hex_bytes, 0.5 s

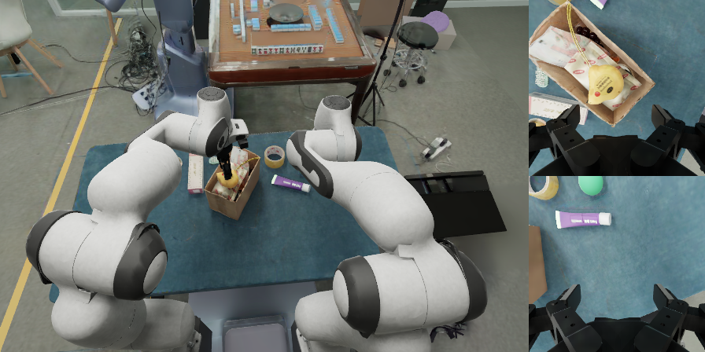R 182 862 576, 0 100 0, 93 0 -36, 85. L -130 868 613, 0 100 0, 32 0 -95, 85. Camera 1147, 1 83 55, 100 -1 0

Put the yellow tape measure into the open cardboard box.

800800800800800800000800801805800800800000
